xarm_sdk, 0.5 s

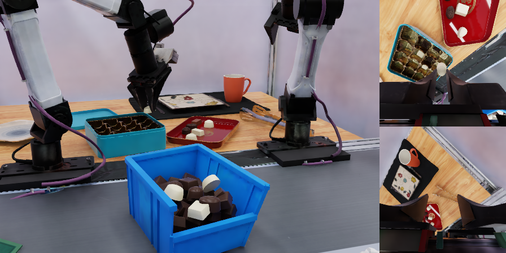R 266 -401 258, 56 -37 -74, -71 -67 -21, 84. L 127 57 116, 28 -29 -92, -68 -73 2, 26. Camera -860 203 354, 93 -24 -29, -25 -97 0
right.set_servo_cartesian([266.2, -400.6, 257.8, -164.2, -39.8, -56.8])
right.set_gripper_position(850)
left.set_servo_cartesian([126.7, 56.7, 115.9, 178.7, -23.5, -42.6])
left.set_gripper_position(257)

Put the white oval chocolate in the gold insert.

right.set_servo_cartesian([266.3, -400.6, 257.9, -164.1, -39.9, -56.9])
left.set_servo_cartesian([120.9, 79.8, 93.9, 180.6, -21.0, -40.6])
left.set_gripper_position(147)
